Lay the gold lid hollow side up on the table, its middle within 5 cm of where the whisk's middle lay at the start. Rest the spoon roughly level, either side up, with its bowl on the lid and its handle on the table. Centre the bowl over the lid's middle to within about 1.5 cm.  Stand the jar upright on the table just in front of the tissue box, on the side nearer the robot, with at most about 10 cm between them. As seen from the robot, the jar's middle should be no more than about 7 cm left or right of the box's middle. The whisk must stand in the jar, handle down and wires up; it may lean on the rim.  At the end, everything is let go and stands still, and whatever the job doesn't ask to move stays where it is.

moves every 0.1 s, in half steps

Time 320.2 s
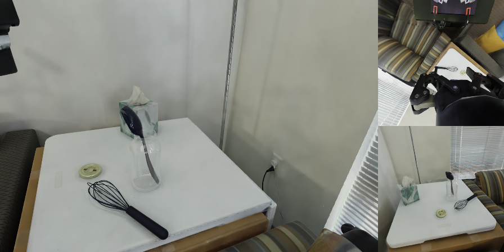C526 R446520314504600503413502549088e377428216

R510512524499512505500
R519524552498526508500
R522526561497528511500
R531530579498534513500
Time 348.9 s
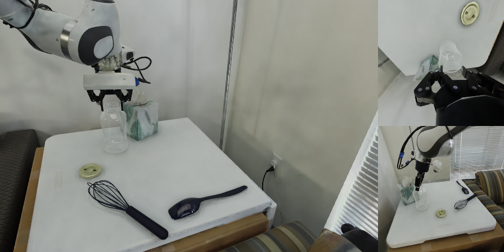C526 R439581437492595530403500477060e415490305

hold
hold
hold
hold
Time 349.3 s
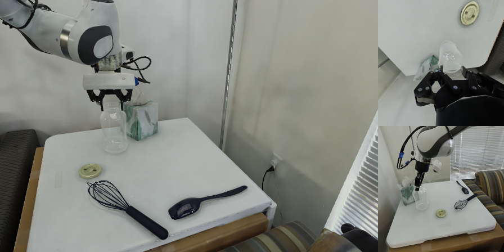C526 R439581437493595530403500477060e415490305

hold
R501502497500502500529
R501500497500500500529
R501500497500500500529
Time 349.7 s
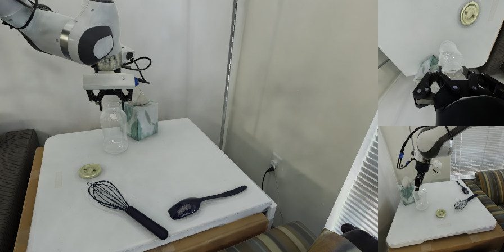C526 R439582437493595530403500478072e415490305

R500498500500500500520
R502468487496496498511
R505440474492490495500
R511438444484482489500
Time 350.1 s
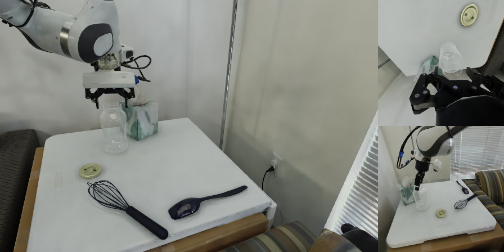C526 R440579436494596528403501476088e415488305

R515444416477474485500
R511460417480474486500
R509490406478472487500
R510512396476468487500
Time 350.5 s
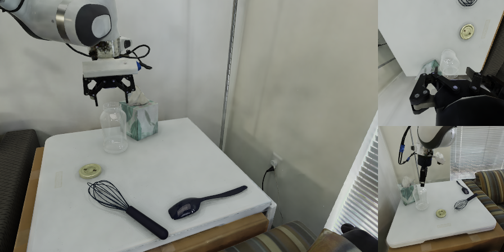C526 R442575428499598519406505466088e415481303

R510522396476470487500
R510524392476468487500
R509524390476468487500
R507518394477468488500
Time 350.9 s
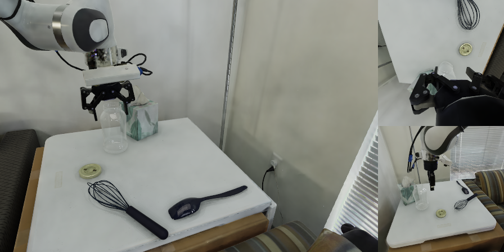C526 R445582416505600507412508454088e415477301

R507516391477468488500
R506516389476466487500
R505514395477468488500
R504516393477468488500
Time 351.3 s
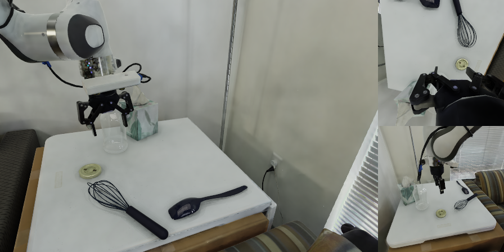C526 R448587403512599497419508441088e414472299

R505518390476468487500
R502516397477470488500
R502516397477468488500
R501516400478468490500
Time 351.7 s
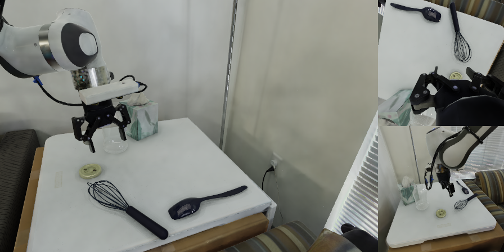C526 R450593391521597487428506431088e413469298

R501514404479470489500
R498504427487476494500
R495500438488478495500
R493498446491480496500
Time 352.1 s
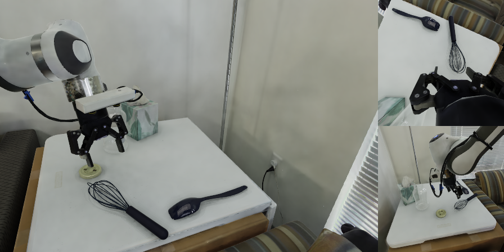C526 R451596382527594481435504425088e412467297

R494498450492480498500
R491500454495482499500
R493498460496484500500
R491498466496486500500
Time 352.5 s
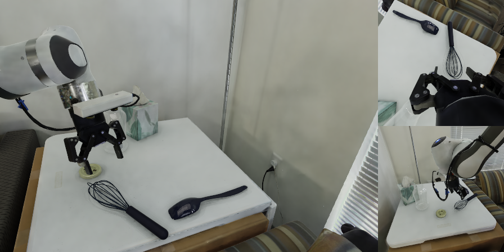C526 R452598376532592477439502421088e411466297

R491496468497486502500
R490496471498486501500
R490496471498486501500
R490496476498488501500
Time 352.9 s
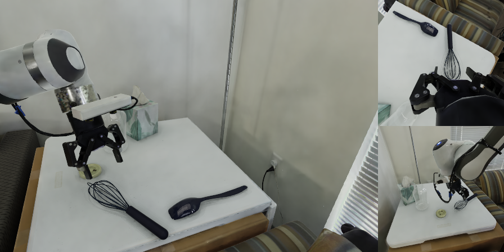C526 R453599373534591476442501419088e410466297

R488494479499490503500
R487492487500490504500
R488490488503492505500
R488488488503492505500
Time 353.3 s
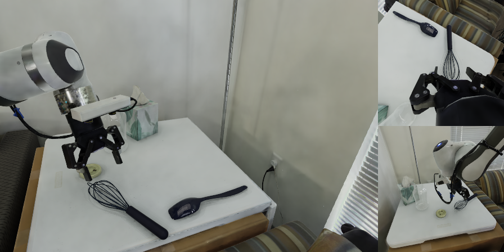C526 R453599372535591476443500418088e410465297

R487490489503492505500
R488490488500494504500
R491494489
R493498492
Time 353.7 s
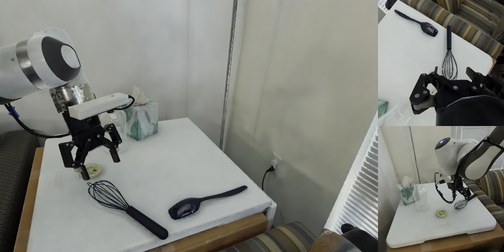C526 R452597371535591477445500416088e409463295

R495502496
R497504499
R499504503
R499504503
R499504503
R500504504
R499504503
R499504503
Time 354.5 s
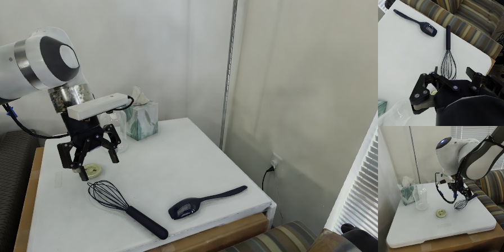C526 R452598370534591477446500416088e409462295

R499504505
R499504505
R500502504
R500502504
R500502504
R500502504
R500504504
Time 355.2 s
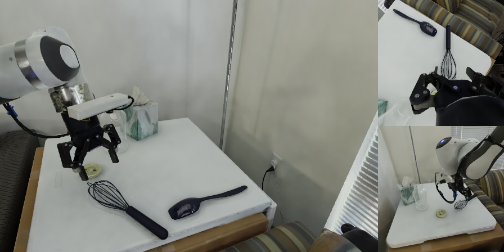C526 R452597371534591477445500416088e409462295

R499504503
R501504502
hold
hold
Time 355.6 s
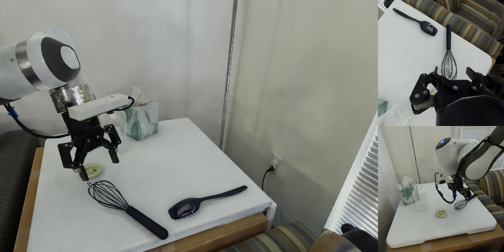C526 R452598371534591478445500416088e409463295

hold
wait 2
R499528498
R498550497
R499566498
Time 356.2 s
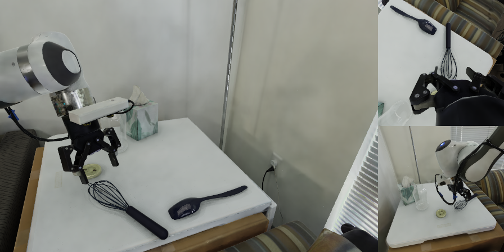C526 R451600370533591477445499416088e410464296

R501554502
R506548506
R510538506504500495500
R511534507504500495500
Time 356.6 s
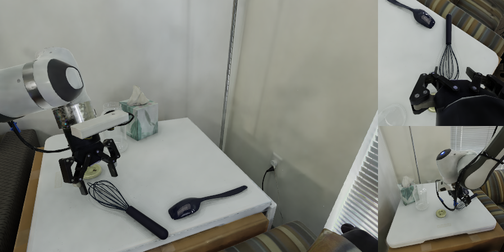C526 R450609370531592476446497416088e411469299

R512530505503500493500
R510526506503500493500
R510522506505500492500
R510520506504500491500
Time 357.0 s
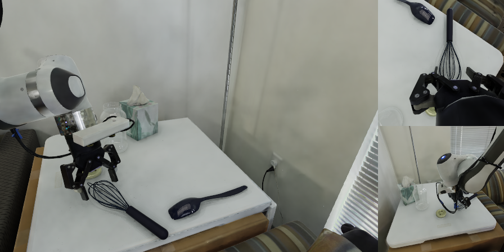C526 R450613370531592477446497416088e412472300

R512520505504500491500
R512518505504500491500
R512514505504500491500
R512508505504500491500
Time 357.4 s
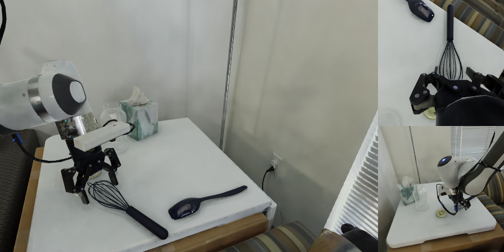C526 R450616370530592477446497416088e412473301

R512502505504500491500
R512498505503500489500
R512498505501500490500
R512498505501500490500
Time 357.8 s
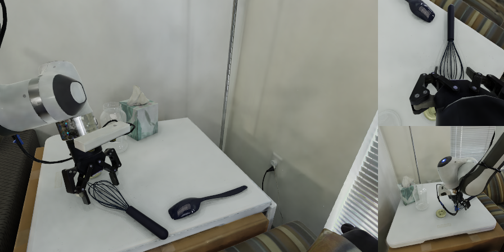C526 R451616370532592477446498416088e412474301

R508500502502500492500
R504500502
hold
hold
